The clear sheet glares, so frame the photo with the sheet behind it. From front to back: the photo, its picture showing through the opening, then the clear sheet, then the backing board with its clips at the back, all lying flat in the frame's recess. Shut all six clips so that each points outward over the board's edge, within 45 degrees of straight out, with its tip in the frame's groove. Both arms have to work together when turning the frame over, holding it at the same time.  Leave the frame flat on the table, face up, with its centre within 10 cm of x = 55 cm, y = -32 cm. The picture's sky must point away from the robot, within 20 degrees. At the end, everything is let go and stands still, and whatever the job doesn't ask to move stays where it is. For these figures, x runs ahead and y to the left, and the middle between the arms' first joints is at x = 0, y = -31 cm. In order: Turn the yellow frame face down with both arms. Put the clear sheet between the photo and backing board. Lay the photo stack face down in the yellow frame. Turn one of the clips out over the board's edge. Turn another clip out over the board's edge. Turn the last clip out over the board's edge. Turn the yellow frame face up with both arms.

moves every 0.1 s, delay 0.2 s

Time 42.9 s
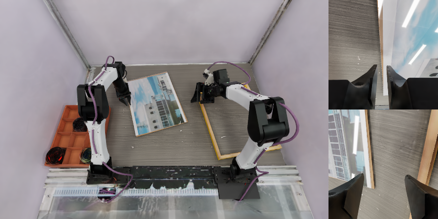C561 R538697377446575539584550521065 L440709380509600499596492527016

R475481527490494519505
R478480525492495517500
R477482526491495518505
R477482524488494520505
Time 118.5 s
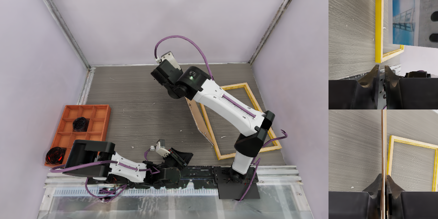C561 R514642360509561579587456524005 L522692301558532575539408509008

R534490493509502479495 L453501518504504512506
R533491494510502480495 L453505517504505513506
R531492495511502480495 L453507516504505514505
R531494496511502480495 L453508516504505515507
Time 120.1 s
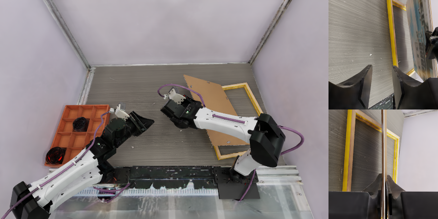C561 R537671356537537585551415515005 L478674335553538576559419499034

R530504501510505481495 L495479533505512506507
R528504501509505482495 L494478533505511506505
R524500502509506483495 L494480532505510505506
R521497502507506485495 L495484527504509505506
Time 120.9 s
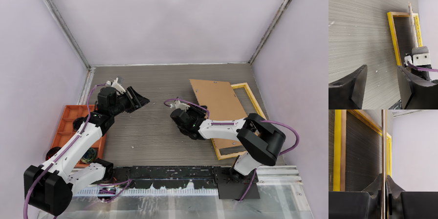C561 R546683358541523588538408506005 L472663356557542571567426490047

R516495496501507487495 L497496511502504502500
R515493496501507487495 L498496510502504502500
R515495495500507487495 L498495511502503501500
R515496494499506487495 L498495511502503501500
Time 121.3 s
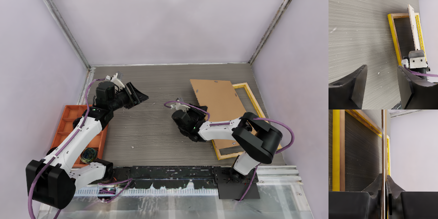C561 R547684359542519589537407503005 L471661359558542570568428487047

R516497494498506487495 L497496511502503501500
R516497494498506487495 L498496510502503501500
R515497494498506487495 L498497508
R514496494498506487495 L499498506
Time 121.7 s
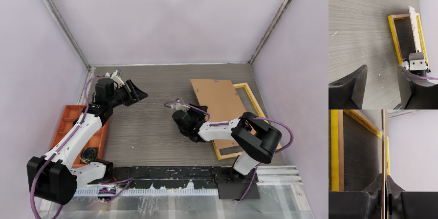C561 R547684359542518589536407502005 L470660361558543569569429486047

R514497494498506487495 L500499504
R513497494498506488495 L500499504
R511498495498505491495 L500499504
R507498496499503494495 L500499505
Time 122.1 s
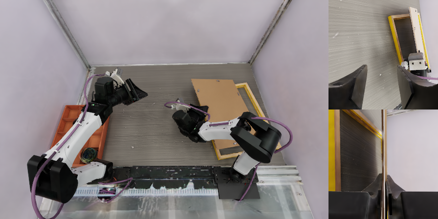C561 R548684359544516588532405502005 L470660362558543569569429485047

R504499498499501497495 L500499504
L500497504
L500496502
L501496502
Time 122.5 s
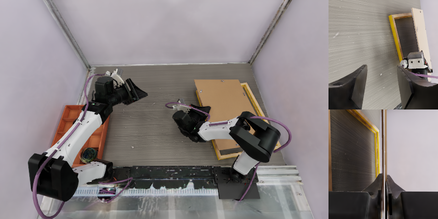C561 R551683358549514586525403502005 L470661362559543568569429485048

L500497502
L500498501
hold
hold
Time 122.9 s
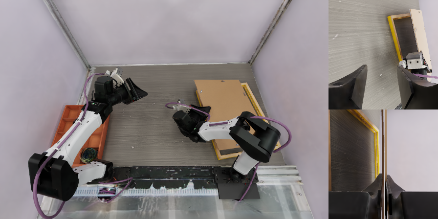C561 R551683357549514586525403502005 L470660363560542568569429483048

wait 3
R501502502
R503503503501500501495
R509507507501501500495
R512509510
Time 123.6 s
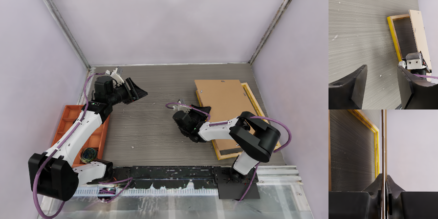C561 R551684357549514586525403502005 L470659363560542569569429483048

R513512512
R510513513501499500495
R502509512501497501495
R497508511501496502495
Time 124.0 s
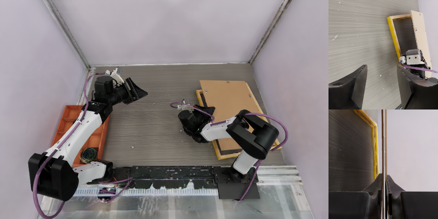C561 R558686358553512584522403500005 L470659363560542569569429483048

R495508510501495503495
R495509508501495503495
R496511507500495502495
R495512506500495502495
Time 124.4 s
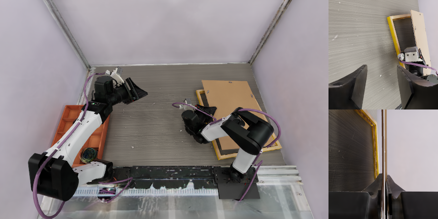C561 R560688360555511583522402499005 L470659363560542569569429483048

R495510506500495502495
R494510506500495503495
R494509506500495503495
R493507507500495503495
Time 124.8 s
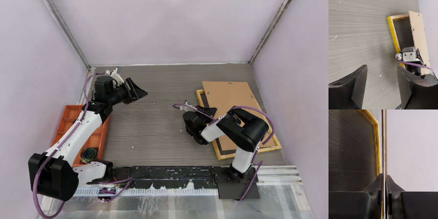C561 R561691360555511583521402499005 L470659363560542569569429483048

R493506507500495503495
R493505506500495502495
R493504506500495502495
R493504506499495502496
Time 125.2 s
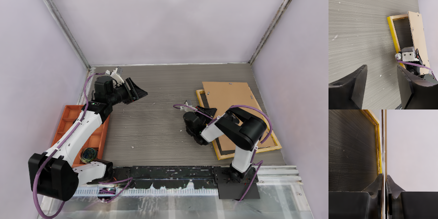C561 R561692360555511583522402498005 L470659363560542569569429483048

R493504505499495502496
R494504505499495502496
R495503504499497501496
R497502502
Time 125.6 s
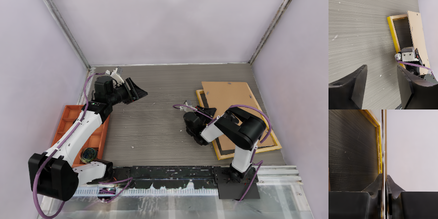C561 R560692361553511584523403499005 L470659363560542569569429483048

hold
hold
hold
hold
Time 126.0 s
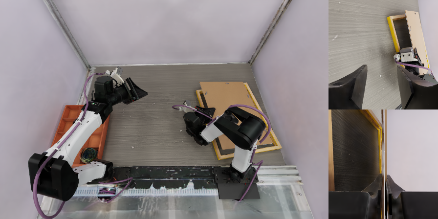C561 R560693361551512585523403500005 L470659363560542569569429483048

R500499499
R501499498
R502500495
R503500493
R504500490
R505500488
R505498488501500501495
R504496488
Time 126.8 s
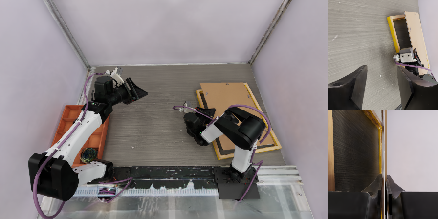C561 R560694360551513585522402502005 L470659363560542569569429483048

R502494490503500502496
R501493492504500503496
R500495494503500502496
R500496496503501502496
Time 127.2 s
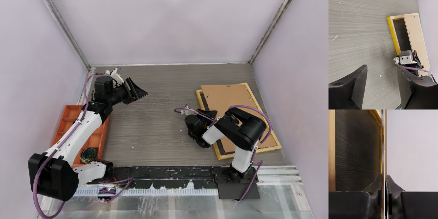C561 R562696358550514585521402504005 L470659363560541569569429483048

R499497497502501502496
R499500498
R499502499501501501496
R499503499
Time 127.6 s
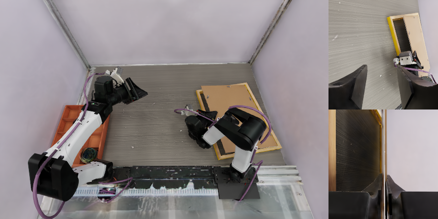C561 R562696357550514585520402504005 L470659363560541569569429483048

R499503499
R498502499
R499501500501500501496
R501500501
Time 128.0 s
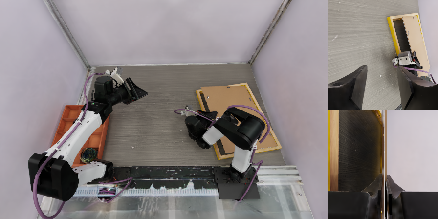C561 R562697357551515585520402505005 L470659363560541569569429483048

R503501502
R505502502
R507502503502500500496
R509503503
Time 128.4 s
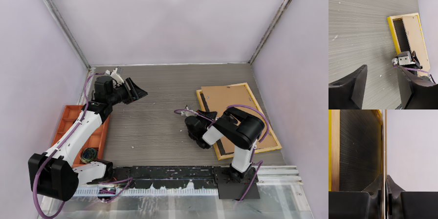C561 R562697358550515585520402505005 L470659363560541569569429483048

R508502502
R506500501
R503501501501500500496
R502503500
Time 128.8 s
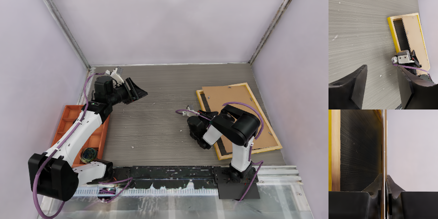C561 R565699358551514585519402505005 L470659363560541569569429483048

R502506500501500499496
R502507500
R502506500
R502504500502500500496
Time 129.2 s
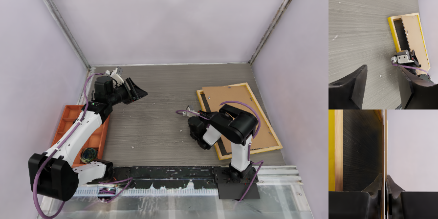C561 R565700359551514585518402505005 L470659363560542569569429483048

R503502500
R502501499
R502500499
R502499499
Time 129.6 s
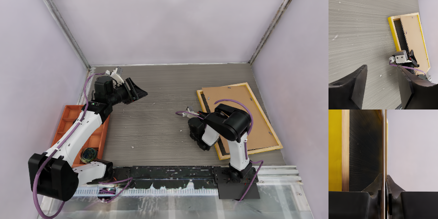C561 R565701359551512585517402504005 L470659363560542569569429483048

R502499499
R502500499
hold
hold
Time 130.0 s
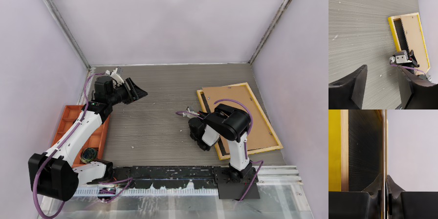C561 R565701359551512585517402503005 L470659363560542569569429483048

hold
hold
R501501500499500500508
hold
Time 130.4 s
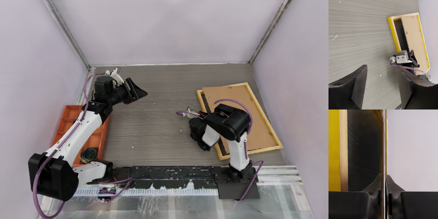C561 R565701359551512585518402503005 L470659363560542569569429483048

R501501500499500501514
R501501500
R502501500500500502506
R501500501501500504500
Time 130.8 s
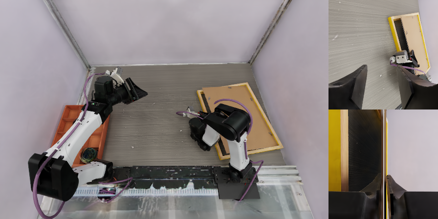C561 R566702358551512585517401504013 L470659363560542569569429483048

R501499502502500506504
R500499502502500507505
R500498503503500512509
R500497503502500516505
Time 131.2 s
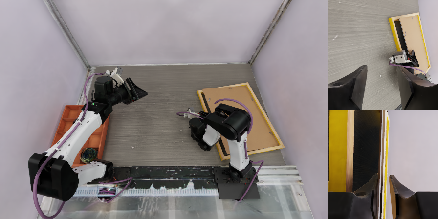C561 R567703358552514585515401507019 L470659363560542569569429483048

R501498503502500520509
R501499502501500523506
R500503502500499524509
R500506501498499524506
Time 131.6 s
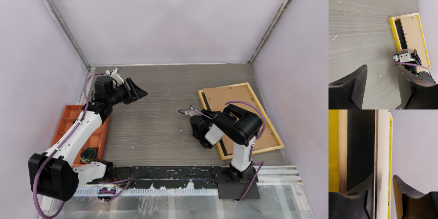C561 R568701359551519584525403507029 L470659363560542569569429483048

R500506501498499525509
R500506501498500525505
R500505501498500525509
R499504501498500525505
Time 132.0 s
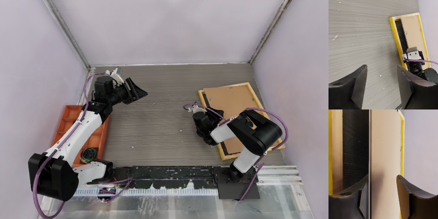C561 R570701359546530584542410509040 L470659363560542569569429483048

R499503502499500526509
R498502502499500526505
R497501503499500526509
R496501502499500526506
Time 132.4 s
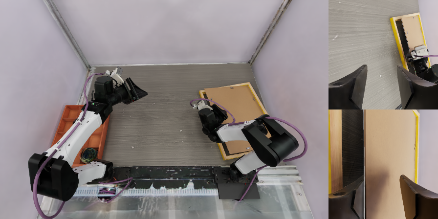C561 R572702359540541582559420512050 L470659363560542569569429483048

R495501503499500526509
R495500504500500526506
R493498505501500524506
R492497506501499522500
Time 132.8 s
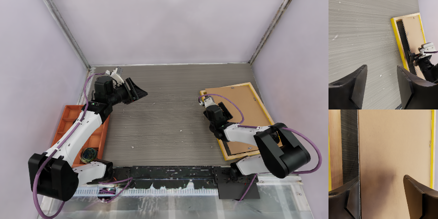C561 R575703358532551580573433514061 L470659363560542569569429483048

R489495506502499517500
R488494507503499513500
R485492507504500510500
R483490508505500508500
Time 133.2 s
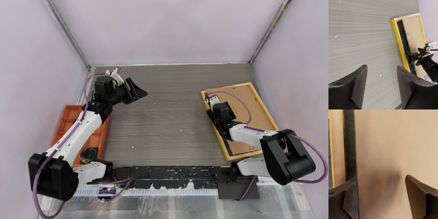C561 R576705357525558578582444516065 L470659363560542569569429483048

R480488508506501508500
R476487509507501507500
R474485509507501507500
R475484510507502506500
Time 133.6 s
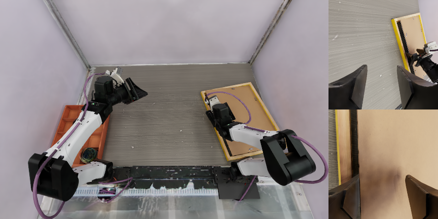C561 R574706356523560577583447517065 L470659363560542569569429483048

R472482510507502507500
R470481509506501508500
R471474509506501508500
R472467508505501508500
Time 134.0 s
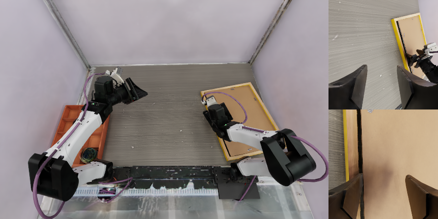C561 R571704356524558578582445516065 L470659363560542569569429483048

R477466507505502507500
R483468505504502506500
R488479502503502505500
R491488501502502504500
